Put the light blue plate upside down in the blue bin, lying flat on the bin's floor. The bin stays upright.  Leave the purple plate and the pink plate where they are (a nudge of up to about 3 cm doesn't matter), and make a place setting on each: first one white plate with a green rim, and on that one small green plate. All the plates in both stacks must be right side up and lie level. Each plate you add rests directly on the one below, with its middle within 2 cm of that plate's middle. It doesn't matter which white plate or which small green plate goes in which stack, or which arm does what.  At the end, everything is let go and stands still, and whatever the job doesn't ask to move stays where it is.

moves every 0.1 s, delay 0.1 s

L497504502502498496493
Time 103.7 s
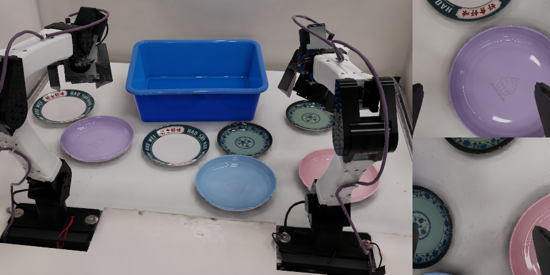C537 R566681530521566572586523454094 L418679542467566568593511534095

L494509504504495492493
L488517508509490482483
L484519514514486474487
L483518520519483467479
L487516525521482463487
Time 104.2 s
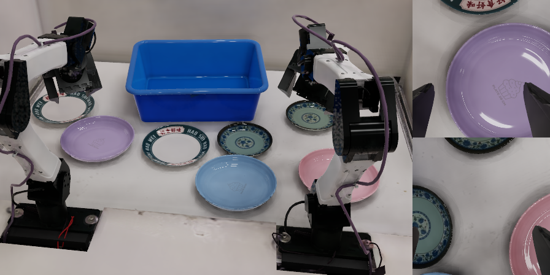C537 R566681530521566572586523454094 L410689542469569565588495547073

L490515529522483461478
L491514530523483459486
L491513531523483459480
L490513531522484459489
L490511530522485459488
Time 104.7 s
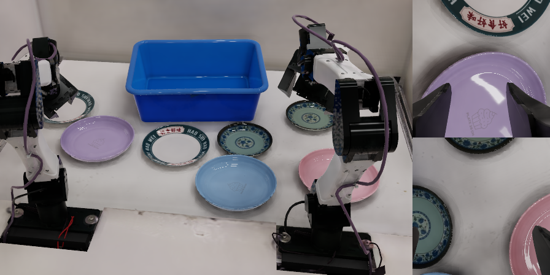C537 R566681530521566572586523454094 L402701546480569570558451565041

L489507530522485459495
L489505528521486460495
L489503528520487460500
L492500525518490467500
L494497522516493474500
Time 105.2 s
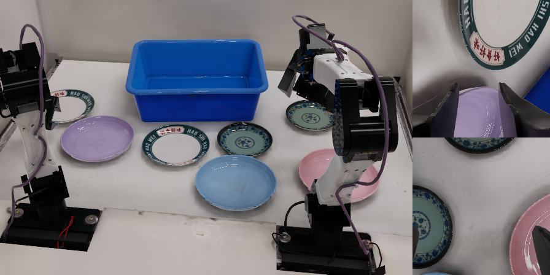C537 R566681530521566572586523454094 L394712551494565575511425566036

L499489518514497485500
L500485515512500492500
L501484511509501497500
L500488508507501498500
L500491506505501499500
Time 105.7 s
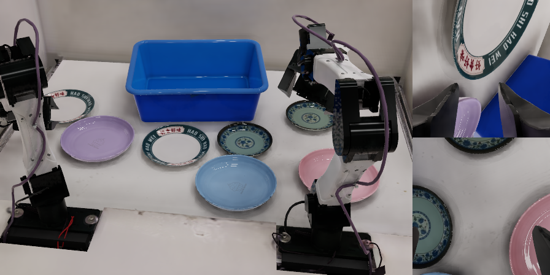C537 R566681530521566572586523454094 L394712554499560580499420560036

L499492505505501499500
L499493504504500500500
L499496503
L500498501
hold
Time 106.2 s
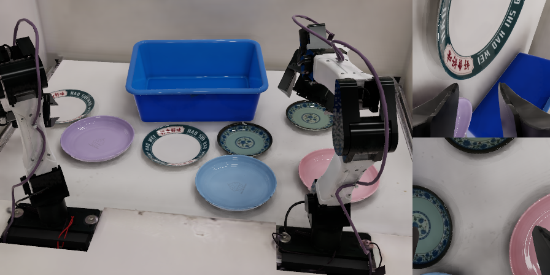C537 R566681530521566572586523454094 L393709556500556583499417556036

L501502499
L501502499
L501502499
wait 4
L500510500
L500520500
L500529500
L499531501
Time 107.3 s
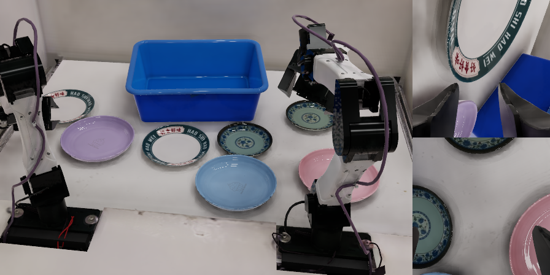C537 R566681530521566572586523454094 L394716555501558581498419558036

L497519505503500502500
L496509509505500503500
L496505511503500503500
L498505513
L498506515499499501492
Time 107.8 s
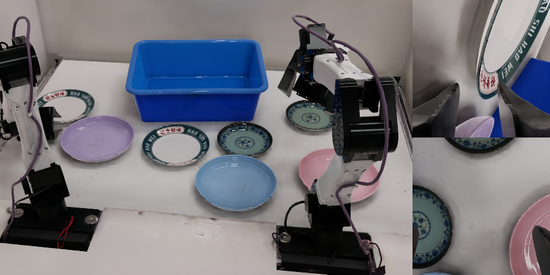C537 R566681530521566572586523454094 L394720557501554584498416554034

L499507518497499501492
L498506519497499501491
L497505519497499502500
L496505512497498502491
L496504506497498501493
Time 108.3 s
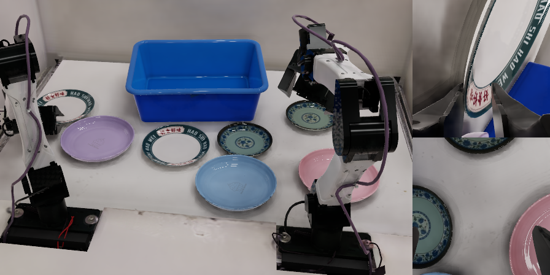C537 R566681530521566572586523454094 L394721563502554584499416554022

L497503500497498501478
L497501497498499501482
L497499497498499501491
L497498497
L499484497502499501500
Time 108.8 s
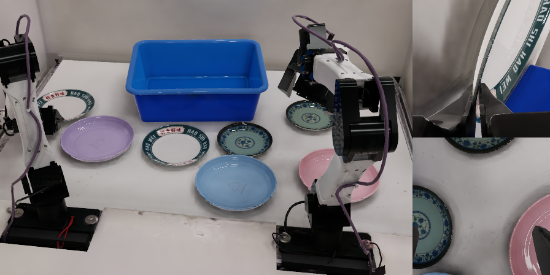C537 R566681530521566572586523454094 L394722563501555584498416555005

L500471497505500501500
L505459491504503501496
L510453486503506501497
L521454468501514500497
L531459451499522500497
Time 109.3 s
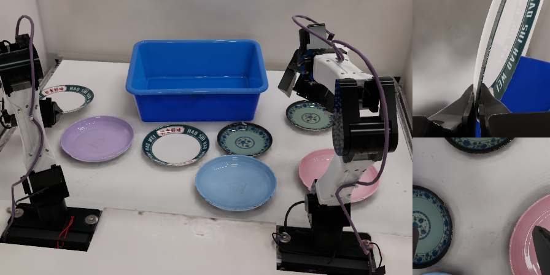C537 R566681530521566572586523454094 L396709559502551586501414551004

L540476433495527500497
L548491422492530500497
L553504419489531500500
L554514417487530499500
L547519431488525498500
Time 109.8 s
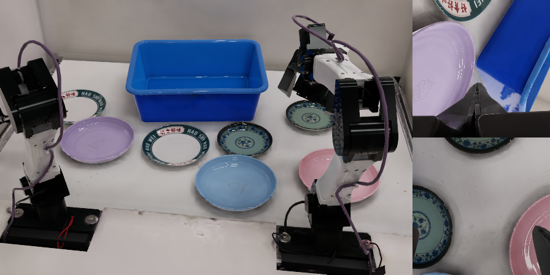C537 R566681530521566572586523454094 L408699537523553582520415549000

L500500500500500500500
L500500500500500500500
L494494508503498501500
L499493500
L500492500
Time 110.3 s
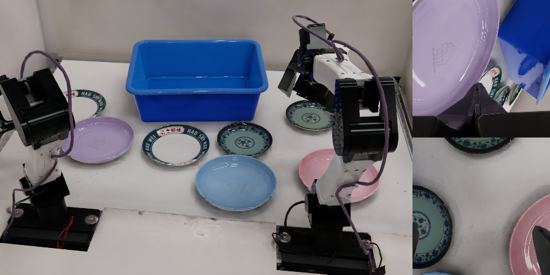C537 R566681530521566572586523454094 L411701532527555579522416550000

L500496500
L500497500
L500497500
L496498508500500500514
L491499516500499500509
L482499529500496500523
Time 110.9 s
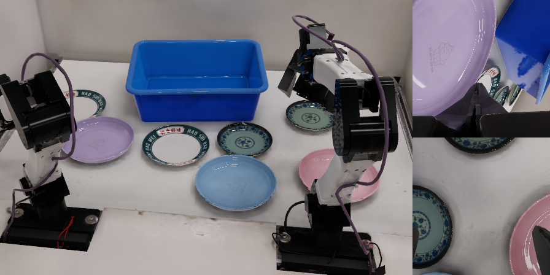C537 R566681530521566572586523454094 L410701533527555579521417551012

L474498540501494501514
L466500554502492501522
L461503564504491501511
L466503561505491502508
L473505551506492502500
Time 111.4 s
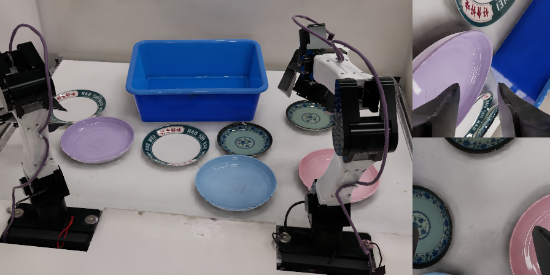C537 R566681530521566572586523454094 L400708549524558577514419557034

L484499533506494503500
L489494521506495503500
L492491514505497503500
L493491512504497503500
L495492510503498502500
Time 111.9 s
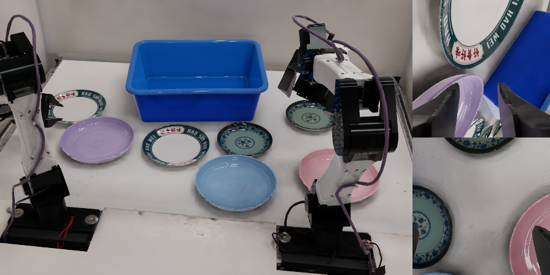C537 R566681530521566572586523454094 L398708554522557580513418555034

L495493509503498502500
L496494508503499502500
L497497505
L498499502
hold
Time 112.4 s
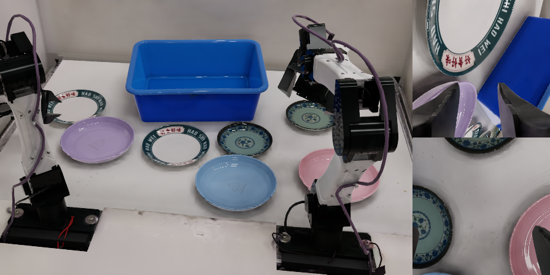C537 R566681530521566572586523454094 L396706556519555582514416553034

hold
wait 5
L501513499499500499500
L502526499498500498500
L502537498498500498500
L504542496498500498500
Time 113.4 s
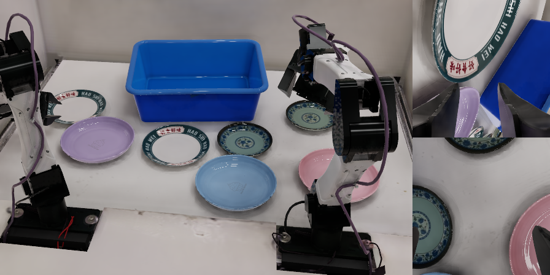C537 R566681530521566572586523454094 L396712557520556581513417554034

L505535495
L504525497
L504512504502500501496
L506507508
L508508510499500500493
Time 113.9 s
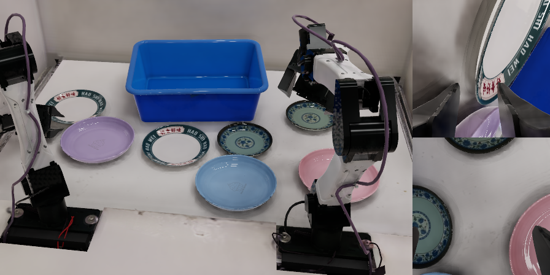C537 R566681530521566572586523454094 L396720559520555581512417554031

L508507512
L506507513498499499494
L504507512
L503506506
L501505502
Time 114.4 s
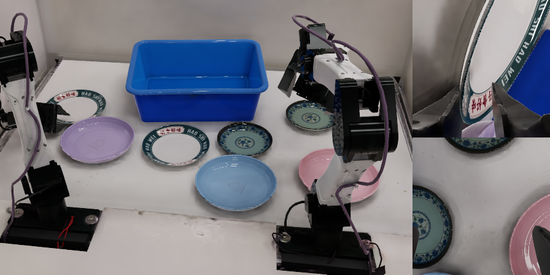C537 R566681530521566572586523454094 L399721564521555581512416553024

L501505498
L501505498
L501505498
L501505498
L501505497
L501505497
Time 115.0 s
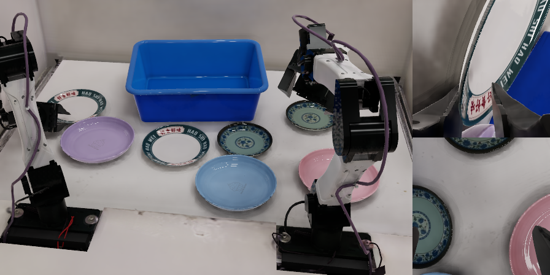C537 R566681530521566572586523454094 L399721565521555581512416554024

L501505497
L501505497
L501505497
L501505497
L501505497
L501504496498500500493
L501504495498500500493
L500504492498500500478
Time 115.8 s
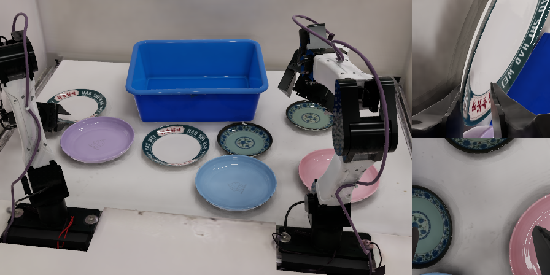C537 R566681530521566572586523454094 L398722565520555581512417554017

L500502490499500500483
L500498491500501500491
L501496491500501499495
L501484492503501498495
L502472492506502498495
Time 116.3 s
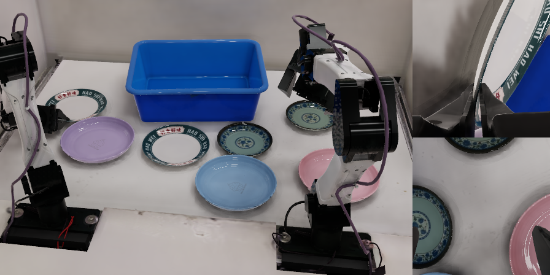C537 R566681530521566572586523454094 L398723564519556581512417555005

L502462493506502498495
L501454496505502498496
L502461497504502498496
L501469500505502498497
L499474505507502499497
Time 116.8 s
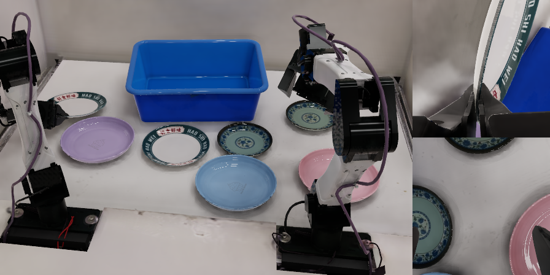C537 R566681530521566572586523454094 L400717560519557580510418557004

L497475507508502499497
L497473508509502500497
L496473509510502500497
L497473509510502500497
L498477509509503500497
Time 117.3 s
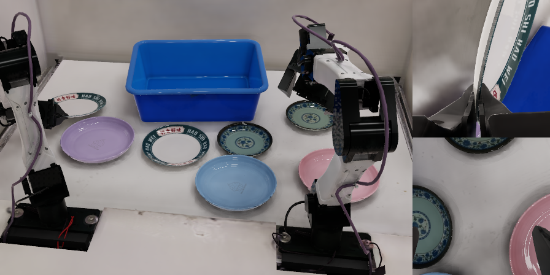C537 R566681530521566572586523454094 L399715560520556580510417556004

L500483508507502501497
L500490506504502501497
L500497502
hold
hold
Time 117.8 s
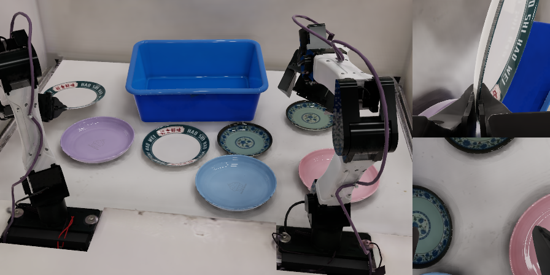C537 R566681530521566572586523454094 L399710562521552583511414550004

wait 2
L501494493
L503487485499501500497
L513482464497506500497
L523483443494511500497
L537496424490516500497
L549512412486519498497
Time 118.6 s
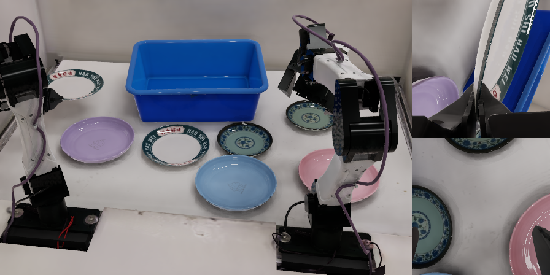C537 R566681530521566572586523454094 L401696554523547585519412544004

L553524410483518497497
L553529410482515495497
L542532425483511495497
L532534439485508494497
L522532459486506493497
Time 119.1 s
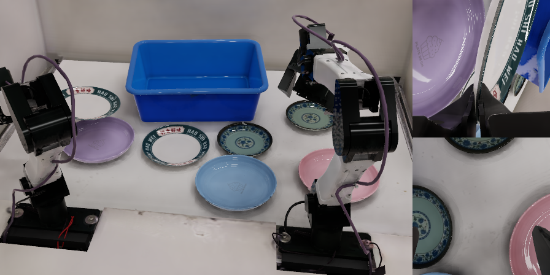C537 R566681530521566572586523454094 L414697529531553579530416545004

L517528472488504493497
L514522480490504493497
L513518485491503493497
L512518486491503493497
L511516487492502493497
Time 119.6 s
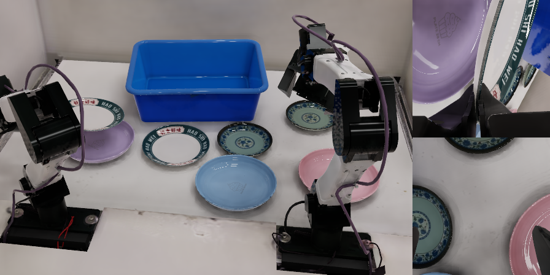C537 R566681530521566572586523454094 L416700525534556576530418548004

L510514488493502494497
L508509491495501495497
L504503496498501498497
hold
hold
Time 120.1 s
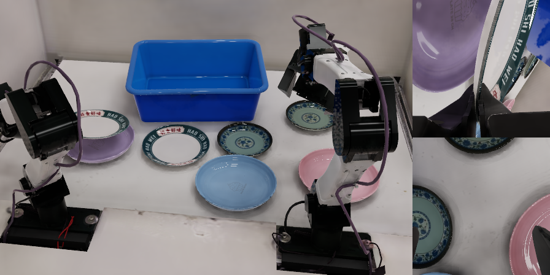C537 R566681530521566572586523454094 L419705521538560570526420554004

hold
hold
L500507501502500500497
L500515501
L500524502504500500497
L498526504506500501497
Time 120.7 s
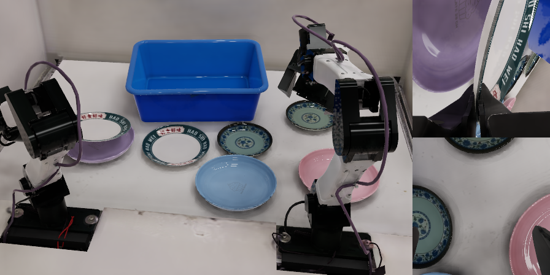C537 R566681530521566572586523454094 L420708520540559570525419554004

L495522507507499502497
L493514509507499503497
L492501512504500507514
L493494512498499510514
L491492505493499510515
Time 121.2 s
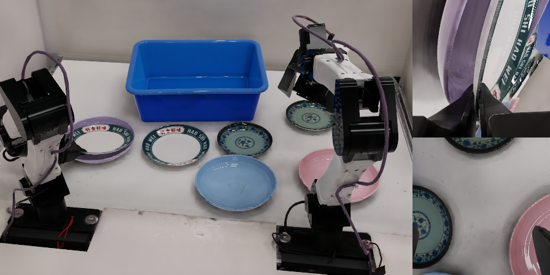C537 R566681530521566572586523454094 L421716520542558570524419553016

L487491501490498511500
L481489491486496511507
L481488480482496512505
L485486479486499511500
L490486480490502511500
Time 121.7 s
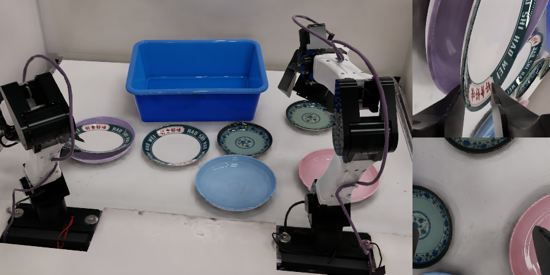C537 R566681530521566572586523454094 L418709519536568564532426560024

L501490482495512513500
L509492484499520516500
L513492487504528520500
L516492489508533523500
L515493490511535524500
